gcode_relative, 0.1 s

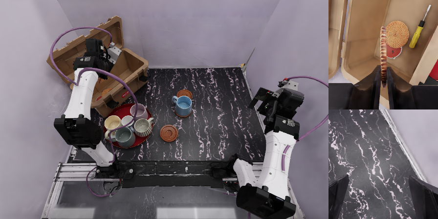R 248 -427 251, 77 -39 -50, -47 -88 -4, 91. L 438 354 283, 68 16 -71, -32 -82 -48, 7. Camera -125 23 852, 51 2 -86, 0 -100 -3

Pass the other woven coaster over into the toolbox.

T1 G91 G1 X0.6 Y0.0 Z0.5 A0.0 B0.0 C0.0 S91.2
T2 G91 G1 X9.5 Y10.2 Z-13.6 A-0.2 B2.3 C-0.5 S0.0
